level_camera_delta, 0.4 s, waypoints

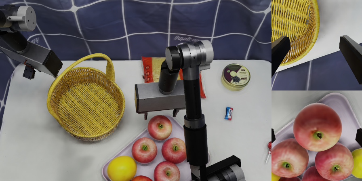R 74 764 338, -1 100 0, 99 1 11, 82. L -275 719 463, 8 98 18, -91 0 41, 48. Camera 883, 0 88 48, 100 0 0

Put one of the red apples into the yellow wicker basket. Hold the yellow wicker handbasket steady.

R505537487500500499500 L507552510499500500487
